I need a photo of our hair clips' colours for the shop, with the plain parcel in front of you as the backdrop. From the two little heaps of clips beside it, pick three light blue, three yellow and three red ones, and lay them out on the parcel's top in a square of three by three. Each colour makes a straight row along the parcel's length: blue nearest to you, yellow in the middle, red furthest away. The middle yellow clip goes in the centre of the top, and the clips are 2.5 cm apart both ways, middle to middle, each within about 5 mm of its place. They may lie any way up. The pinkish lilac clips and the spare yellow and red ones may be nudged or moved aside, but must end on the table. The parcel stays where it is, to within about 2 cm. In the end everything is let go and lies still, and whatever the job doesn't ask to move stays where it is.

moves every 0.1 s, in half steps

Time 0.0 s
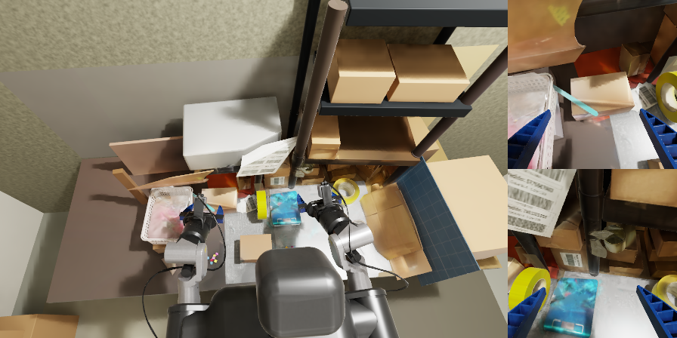C561 R558755363477555581597503525102e592752257 L453764352505561579600501493102e449758242

L498512480493514508460
L497522462487526513460
L489538441478536522460e394466474
L489548431474546526460e374450472
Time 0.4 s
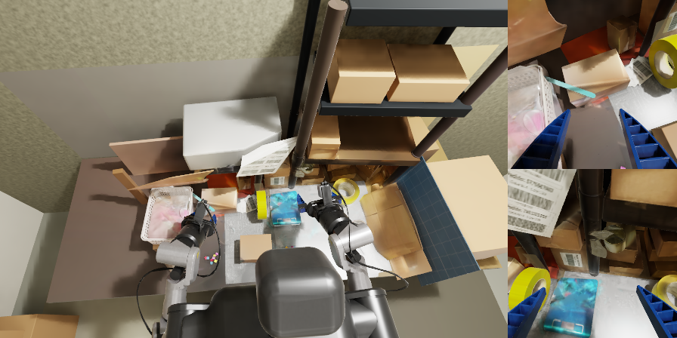C561 R558755363477555581597503525102e592752257 L453770343515570570595510470048e436753240

L488558427472550530462
L488562429472550528479
L489566433472550528493e414438497
L489568435472550528500e415432509
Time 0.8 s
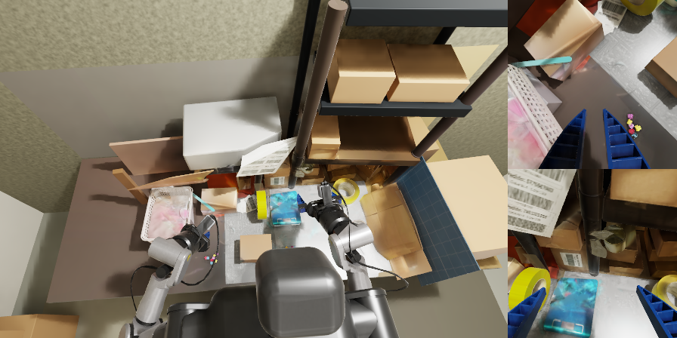C561 R558755363477555581597503525102e592752257 L451783328521586547573518435019e418742238

L491572439472552528500
L494570447474550526500
L494574453472550528500e464460551
L495576458472550528500e471460566
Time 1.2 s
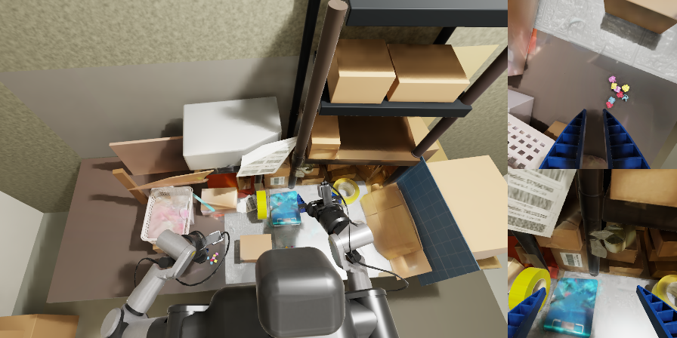C561 R558755363477555581597503525102e592752257 L450799317515597521540513409019e410734246

L493578467474552528500
L496582472474552526500
L499572486480536521500
L502560494487522513500e512494553
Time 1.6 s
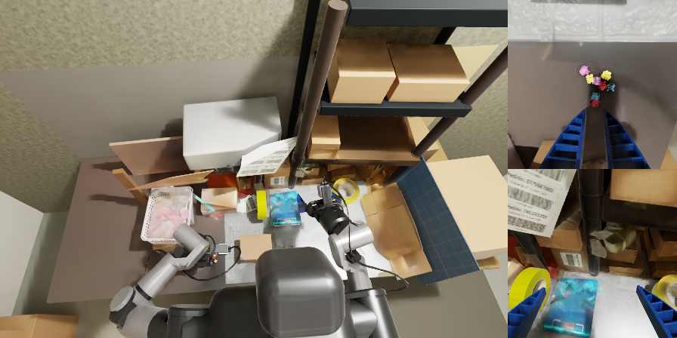C561 R558755363477555581597503525102e592752257 L449814312502600502509502400019e412734257

L502530498494512506500e497484534
L496506502
hold
hold
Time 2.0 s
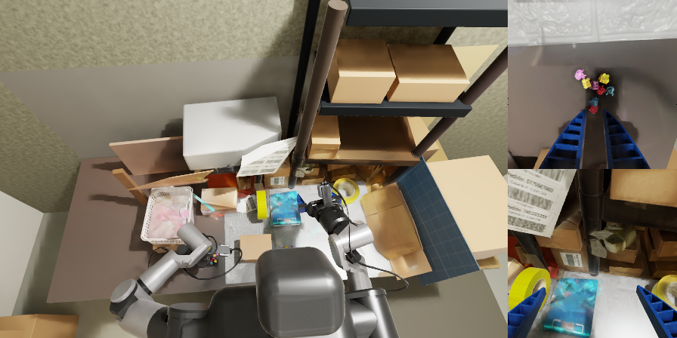C561 R558755363477555581597503525102e592752257 L449817312500600500506500400019e412733261

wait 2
L502506500
L500510500
L500512500e493484513
L500512500e488478519
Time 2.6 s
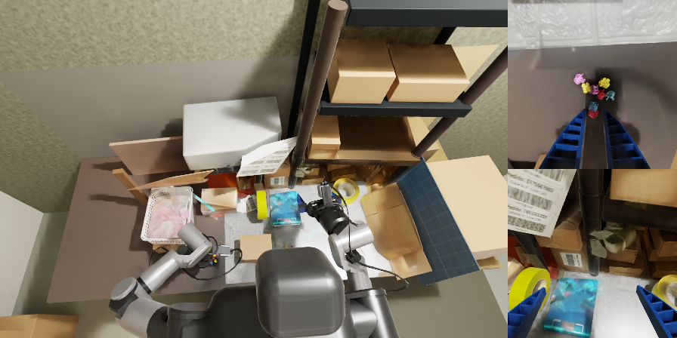C561 R558755363477555581597503525102e592752257 L449819312500600500505500400019e411732262

L498510502
L500510502
L500512502
L500512502e495486514
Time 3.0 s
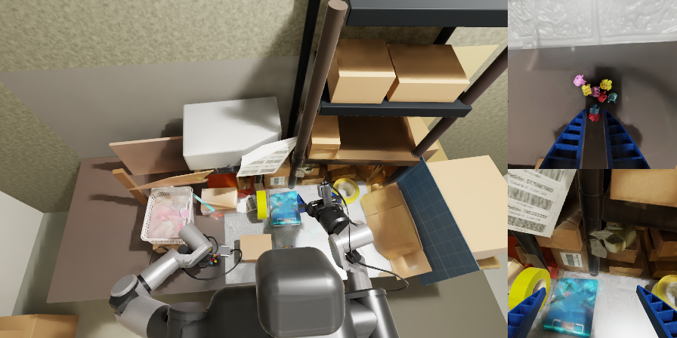C561 R558755363477555581597503525102e592752257 L449821312500600500505500400019e411731264

L500510500e493482515
L496508500
L498510500
L500508500
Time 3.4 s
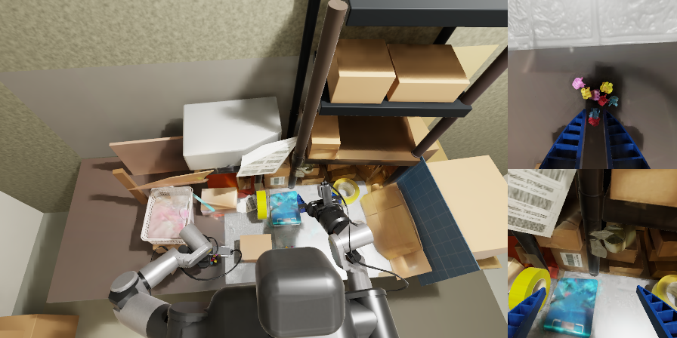C561 R558755363477555581597503525102e592752257 L449823312500600500505500400019e410729266

L500508500
L500508500e497488512
L500508498e497486514
L498504502
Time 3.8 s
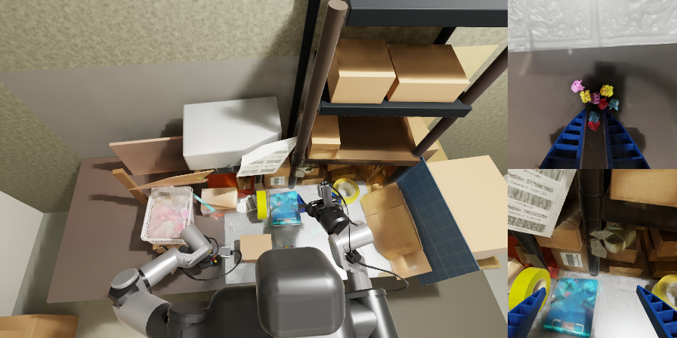C561 R558755363477555581597503525102e592752257 L449824312500600500505500400019e410728267

L500506500
L500506500
L500506500
L500508500
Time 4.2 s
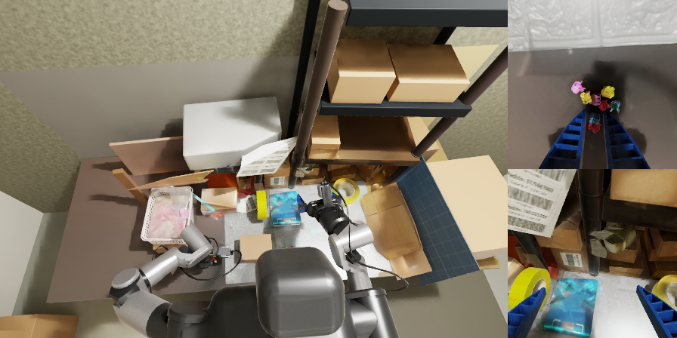C561 R558755363477555581597503525102e592752257 L449825312500600500505500400019e411728268

L500508500
L500508498e499494508
L500500500
hold
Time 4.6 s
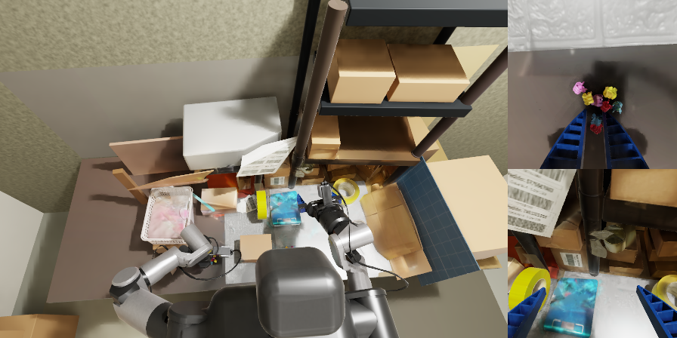C561 R558755363477555581597503525102e592752257 L449826313500600500506500400017e411727268

L502496496
L500496498
L500498500
hold
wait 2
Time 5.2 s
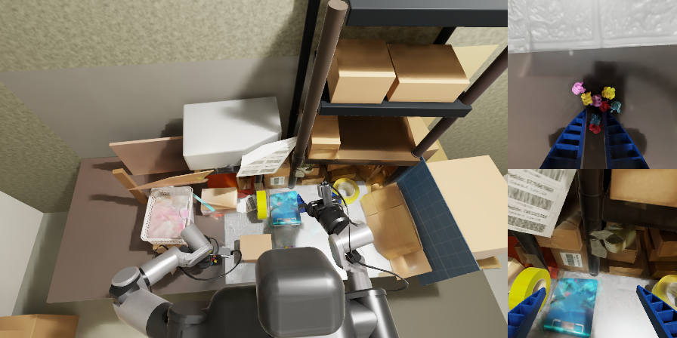C561 R558755363477555581597503525102e592752257 L449825313500600500505500400017e410727268

L498500500500500500488
L500500500500500500488
L500500500500500500495
hold
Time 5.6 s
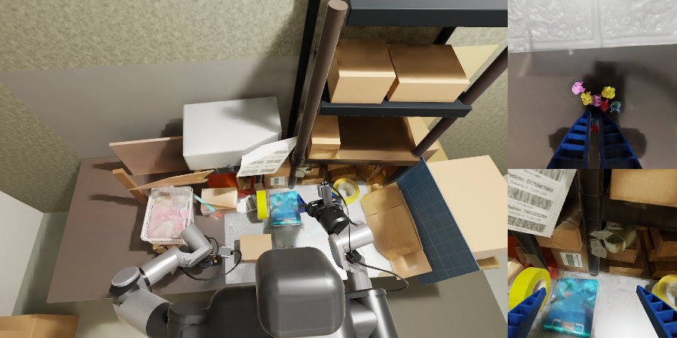C561 R558755363477555581597503525102e592752257 L449825313500600500505500400008e410727269

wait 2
L504480500
L508458501
L544438507
L576428508
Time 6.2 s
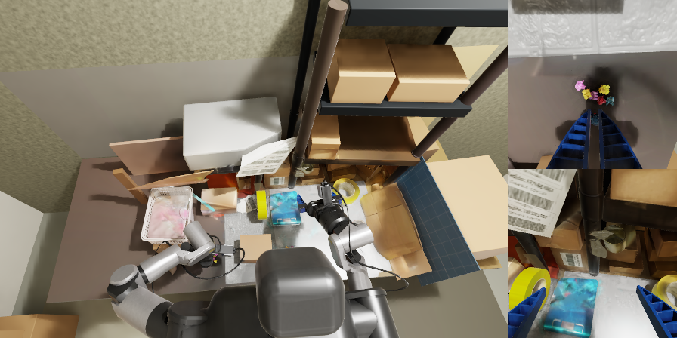C561 R558755363477555581597503525102e592752257 L455816312499600499506499400008e411725271

L602434510
L606446510e545492570
L612456509e556490579
L610462511
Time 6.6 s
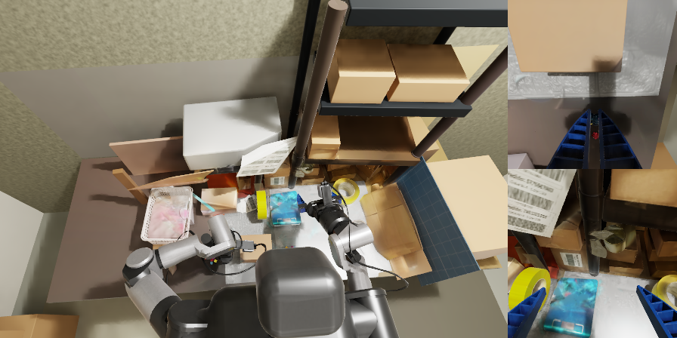C561 R558755363477555581597503525102e592752257 L477805314500600500506500400008e421725284

L616478507
L616490507
L580508506e568486551
L546524506e544488532
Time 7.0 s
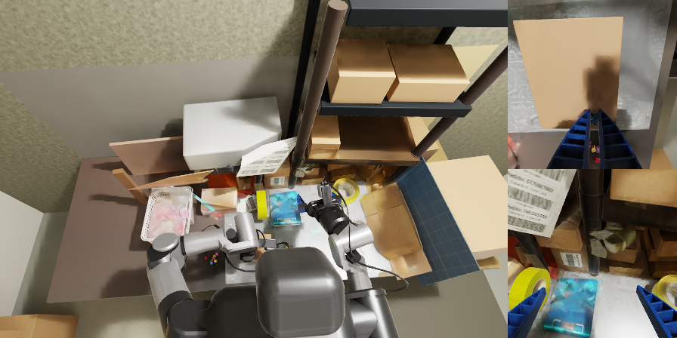C561 R558755363477555581597503525102e592752257 L496805315501600500505500400008e435725295

L516526501
L506518498
L500510500e503486510
L500504498e501486510
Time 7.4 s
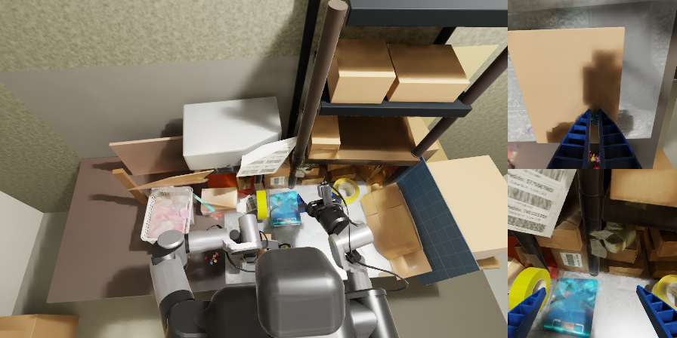C561 R558755363477555581597503525102e592752257 L498808315500600500505500400008e438724297

L496498504
hold
hold
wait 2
L500500500500500500510
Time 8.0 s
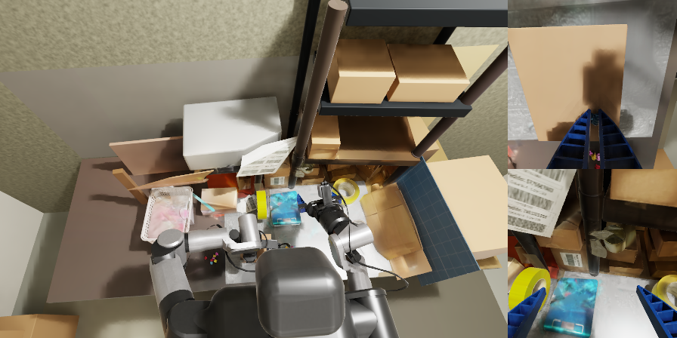C561 R558755363477555581597503525102e592752257 L497808315500600500505500400010e437723297

L500500500500500500510
L500500500500500500507
hold
hold
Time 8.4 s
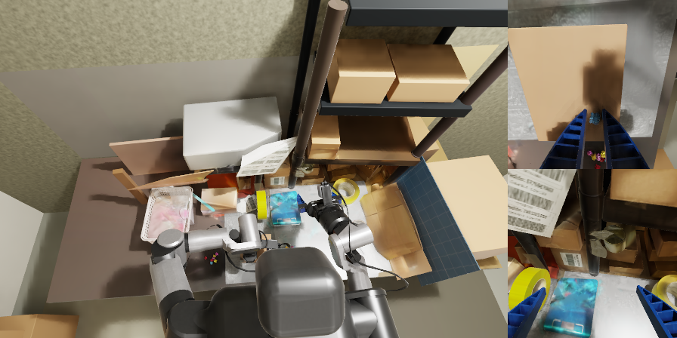C561 R558755363477555581597503525102e592752257 L497808315500600500505500400018e437723297

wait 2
L496484500
L492468497
L452470494502510500500
L415482489502522500500e425438488
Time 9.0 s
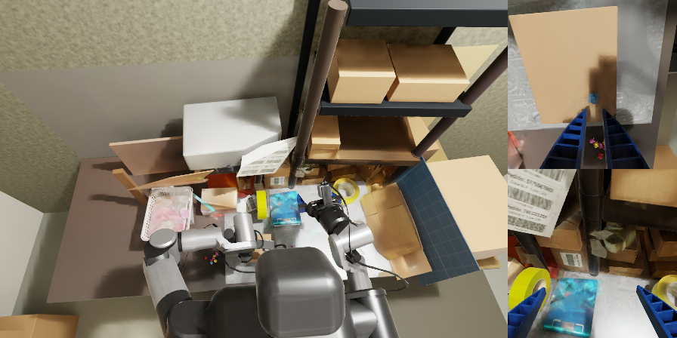C561 R558755363477555581597503525102e592752257 L491803314501600500499500400018e431719296

L397506484500524502500e418438477
L395518486500524502500
L399532482500522502500
L401542480498522502500
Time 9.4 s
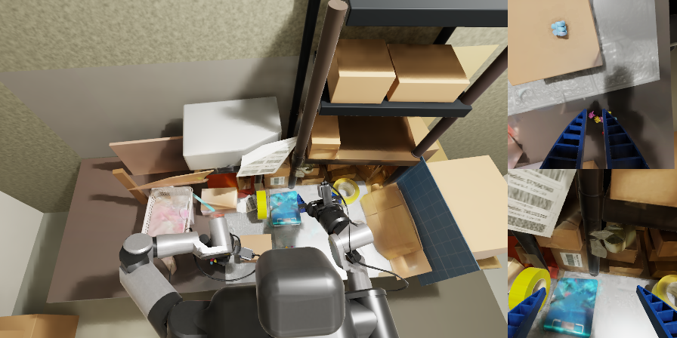C561 R558755363477555581597503525102e592752257 L470807312500600501480501402018e416710289

L413560479498522500500
L421572484500520500500
L451566484498512502500
L479554492498504502500
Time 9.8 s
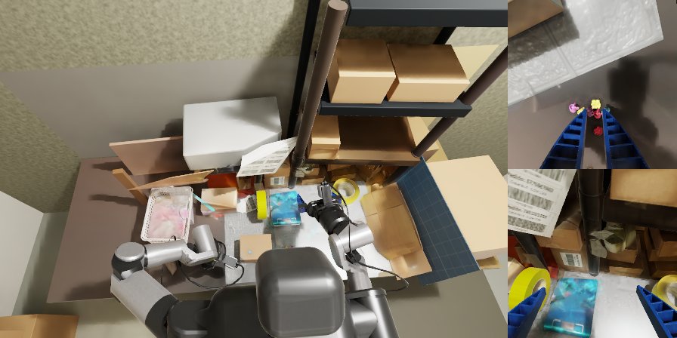C561 R558755363477555581597503525102e592752257 L458820310500600500468500405018e411712283

L498536496
L498524494
L500516496
L500516498
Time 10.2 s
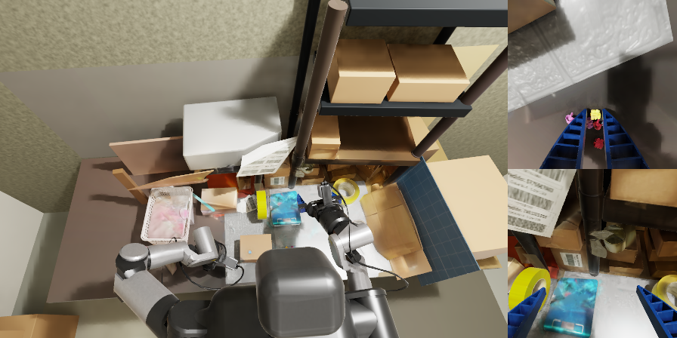C561 R558755363477555581597503525102e592752257 L458824309500600500467500406018e412714283

L498510498
L500504496
L500502496
L498502496
L498504498
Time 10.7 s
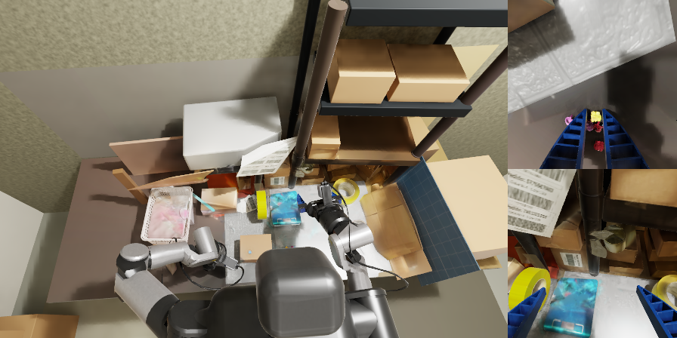C561 R558755363477555581597503525102e592752257 L458825309500600500467500406018e413715283

L498504498
hold
hold
hold
L500500500500500500488
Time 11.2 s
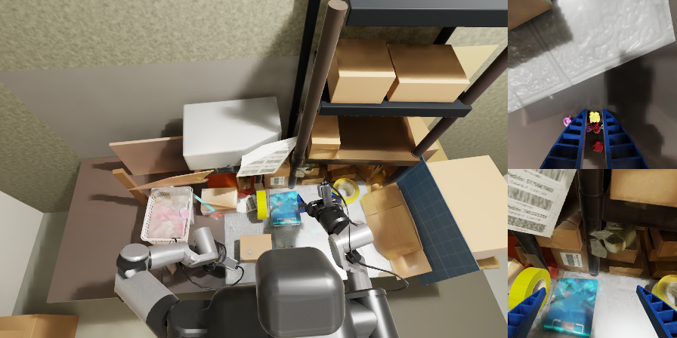C561 R558755363477555581597503525102e592752257 L457825309500600500467500406014e413715283

L500500500500500500488
L500500500500500500495
hold
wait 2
L506480500
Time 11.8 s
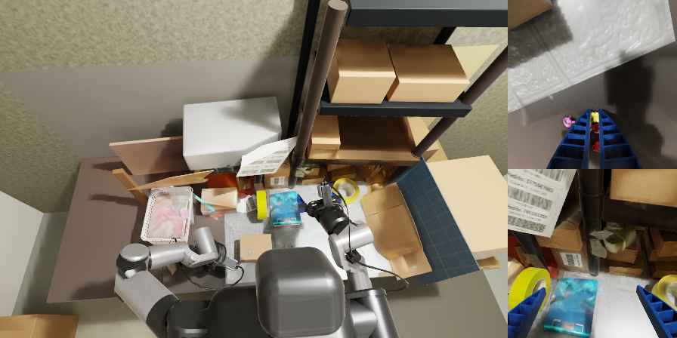C561 R558755363477555581597503525102e592752257 L458825309500600500467500406009e413715284

L510458503500502500500
L550428522502514500500
L586412535502524500500
L615416543502530498500
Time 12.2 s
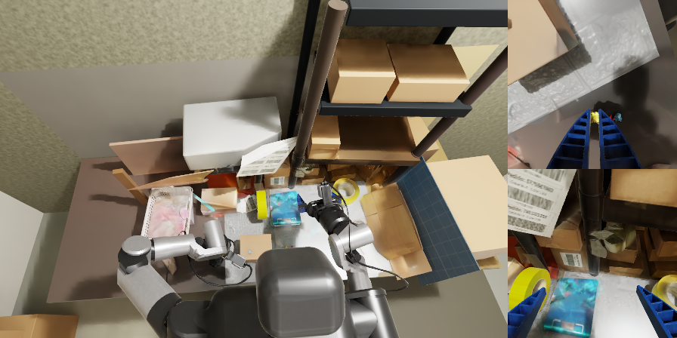C561 R558755363477555581597503525102e592752257 L470811312499600499456499410009e418711290

L615428543502530498500
L625450546502528498500
L627468548502528500500
L588502531502520500500
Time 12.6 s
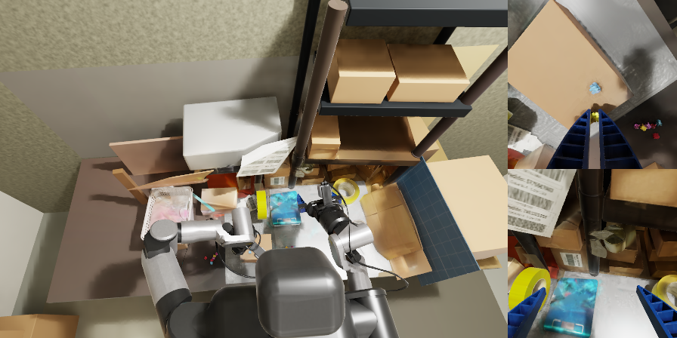C561 R558755363477555581597503525102e592752257 L494803320500600500439500421009e434711302

L541528517502508500500
L510530505
L502520498e510496505
L500508500e506488506
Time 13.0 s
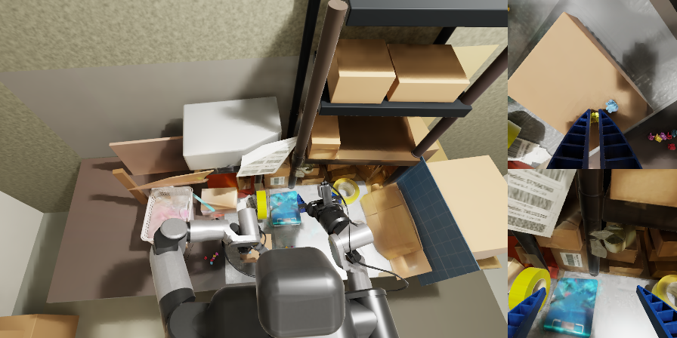C561 R558755363477555581597503525102e592752257 L497808321500600500437500422009e440713303

hold
hold
hold
hold
L500500502500500500510
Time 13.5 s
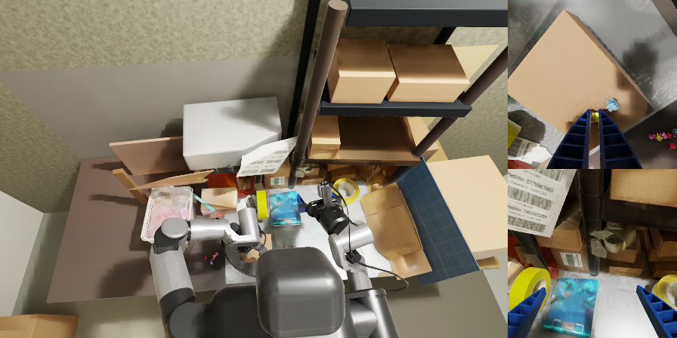C561 R558755363477555581597503525102e592752257 L497808321500600500437500422010e440712304

L500500500500500500510
L500500500500502500507
hold
hold
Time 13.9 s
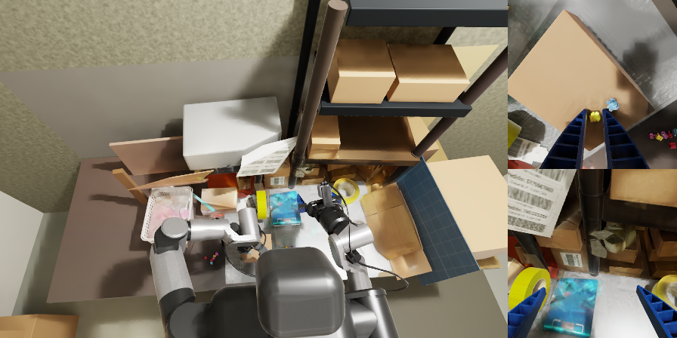C561 R558755363477555581597503525102e592752257 L497808321500600500437500423018e439712304

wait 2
L496484500500498500500
L490466497
L446472494500486500500
L405486487500476500500
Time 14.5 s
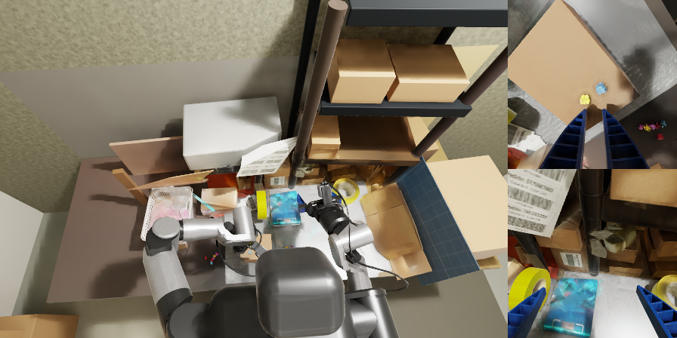C561 R558755363477555581597503525102e592752257 L490803320500600500442500419018e433708301

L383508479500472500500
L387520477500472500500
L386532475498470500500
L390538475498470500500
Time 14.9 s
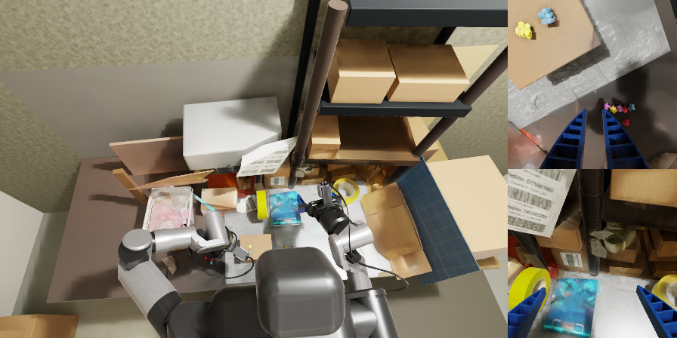C561 R558755363477555581597503525102e592752257 L467807317501600501460501408018e416706291

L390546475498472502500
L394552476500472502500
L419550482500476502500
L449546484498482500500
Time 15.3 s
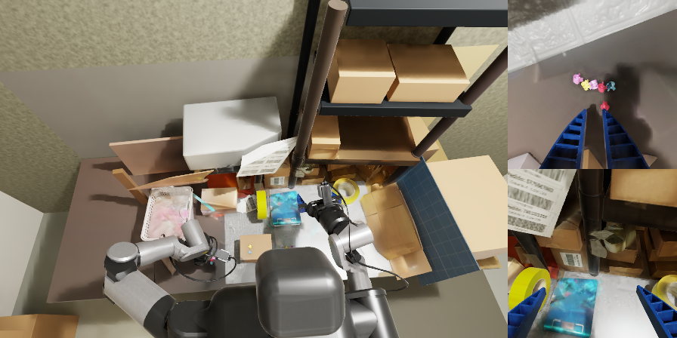C561 R558755363477555581597503525102e592752257 L449817313500600501477501403018e408706282

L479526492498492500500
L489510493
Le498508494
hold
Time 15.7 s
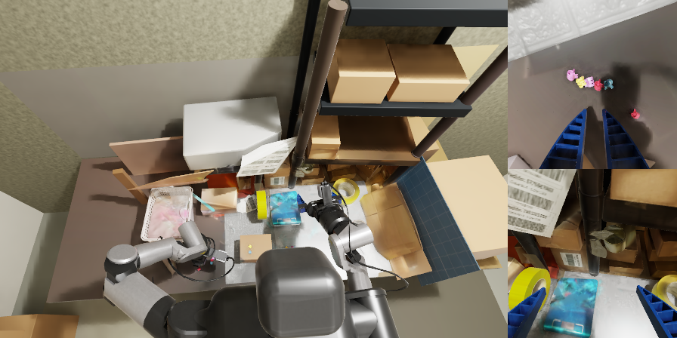C561 R558755363477555581597503525102e592752257 L447819313500600500479500402018e407707280

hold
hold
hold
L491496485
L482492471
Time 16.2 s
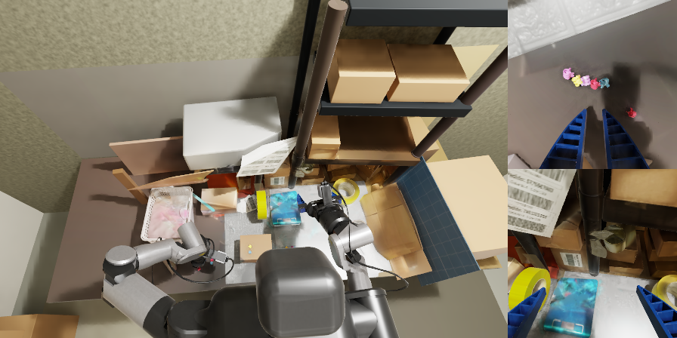C561 R558755363477555581597503525102e592752257 L446818311500600500479500402018e406707279

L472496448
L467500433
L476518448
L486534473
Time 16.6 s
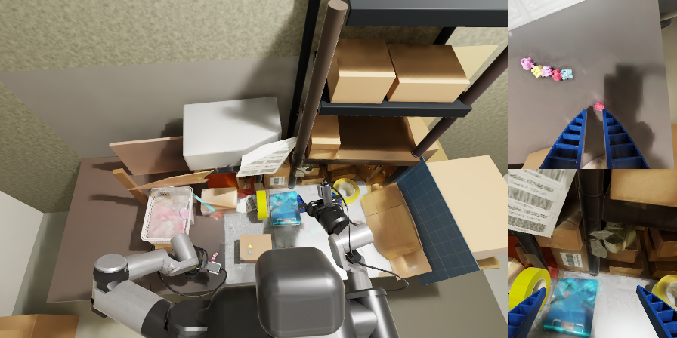C561 R558755363477555581597503525102e592752257 L440820301500600500479500402018e402705273

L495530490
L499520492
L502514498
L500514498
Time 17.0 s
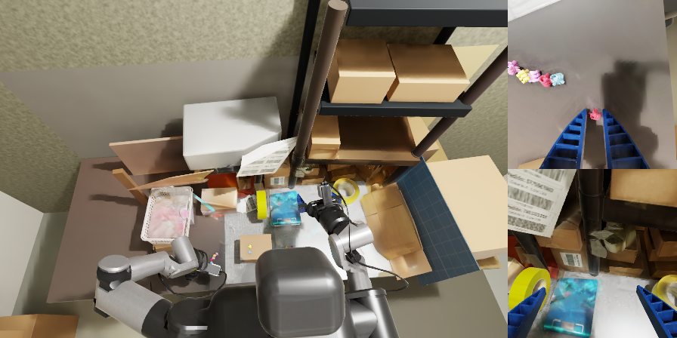C561 R558755363477555581597503525102e592752257 L440824300500600500479500402018e403708273

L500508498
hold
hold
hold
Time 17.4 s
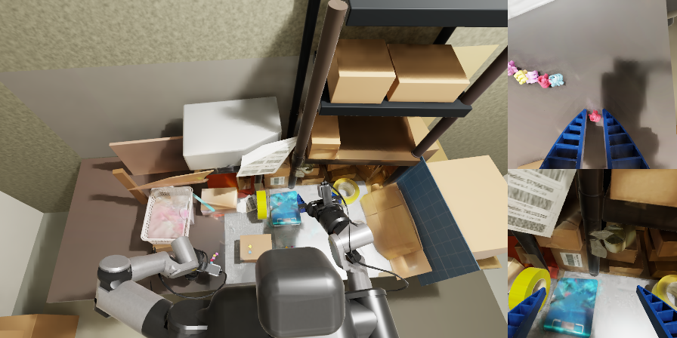C561 R558755363477555581597503525102e592752257 L440825300500600500479500402018e403708273

L502500498500500500487
L502500500502500500487
hold
hold
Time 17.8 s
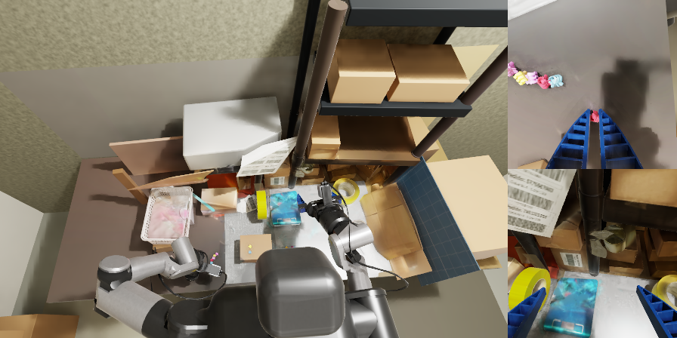C561 R558755363477555581597503525102e592752257 L440825300500600500479500402010e403708273

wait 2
L506480502
L510460505500502500491
L544440528500512500491
L575432544502522500491
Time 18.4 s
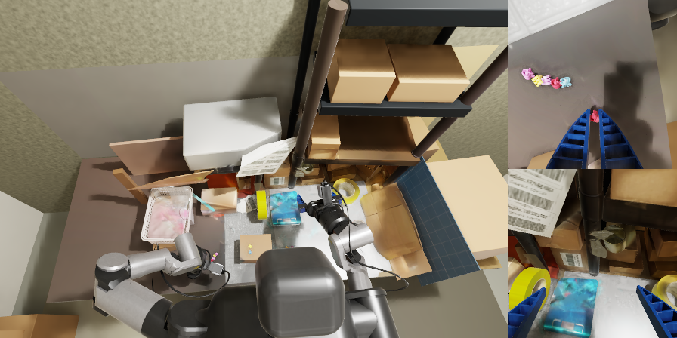C561 R558755363477555581597503525102e592752257 L446817302499600499474499403010e404705276

L600438558504526496491
L600450556502524498491
L604456556502524500491
L604460558502526500491
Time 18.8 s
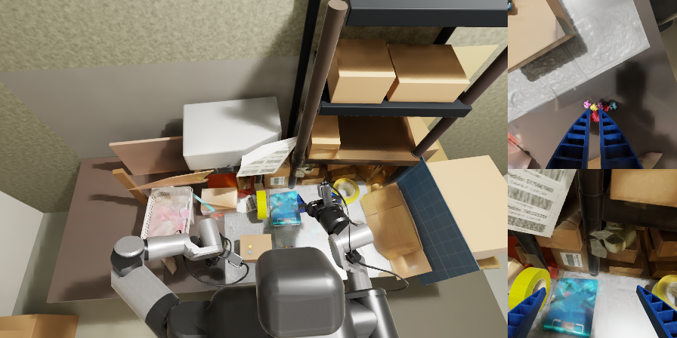C561 R558755363477555581597503525102e592752257 L467807312500600499457499410010e414707288

L606468558502526500491e573520562
L606472558502524500491e582516559
L610484557502522498491
L608494561504524500491
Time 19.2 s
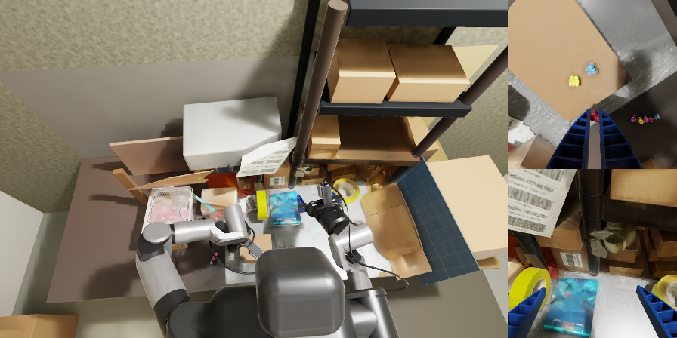C561 R558755363477555581597503525102e592752257 L489803323500600500441500419010e431710300

L573512540502516500491
L542524523500508500491
L513526511e527500510
L504518502e513494507
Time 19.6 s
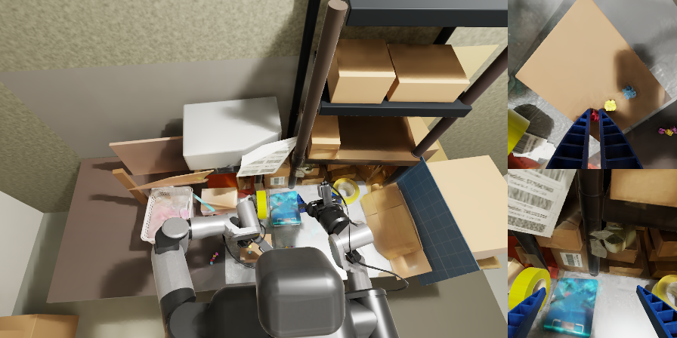C561 R558755363477555581597503525102e592752257 L497807327500600499437500423010e441712304

L496506506
hold
hold
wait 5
L500500500502500500514
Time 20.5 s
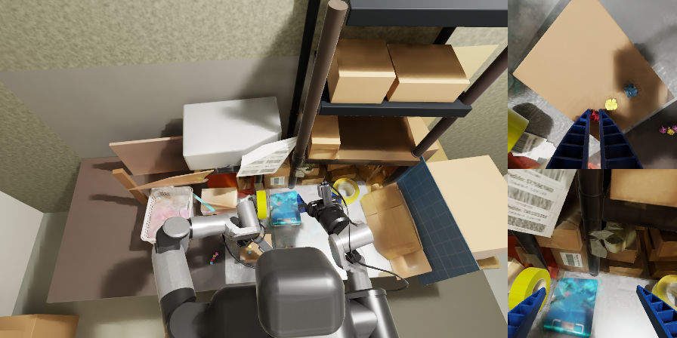C561 R558755363477555581597503525102e592752257 L497808328500600500437500422011e442712304

L500500500500500500509
L500500500500500500506
hold
hold
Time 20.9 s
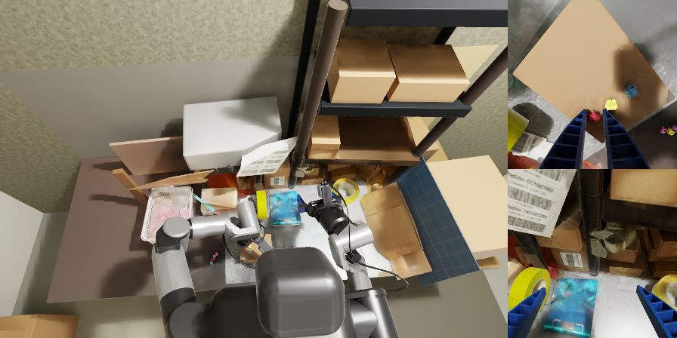C561 R558755363477555581597503525102e592752257 L497808328500600500437500422019e441712304

hold
L496484498500496500500
L492466495500492500500
L465470487500462500500
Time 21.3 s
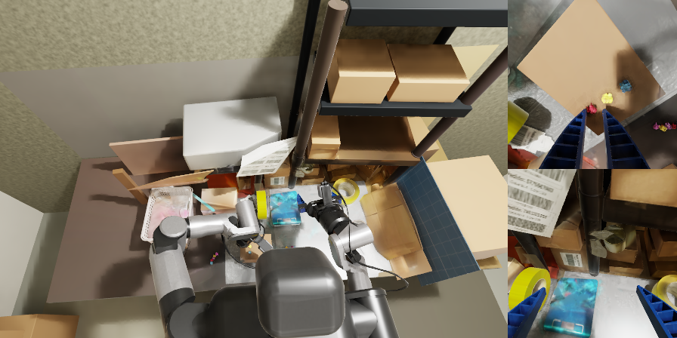C561 R558755363477555581597503525102e592752257 L495804327500600500444500417019e438710304

L440484477500434500500
L426502468500428500500
L428512466500428500500
L428520466498428500500e443498465
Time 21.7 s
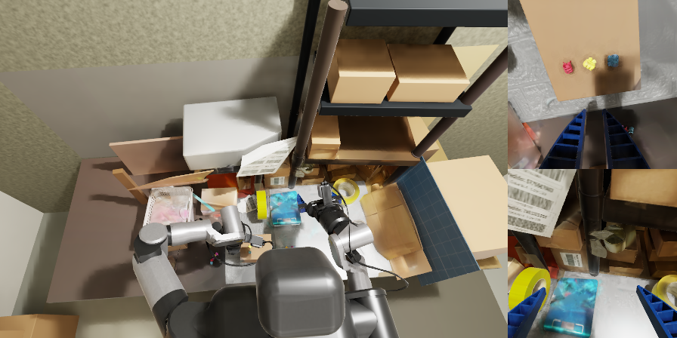C561 R558755363477555581597503525102e592752257 L481804322500600501495501400019e426709297

L432522469498428500500e447498462
L430526468498426500500
L432528467498426500500
L432532469498426500500
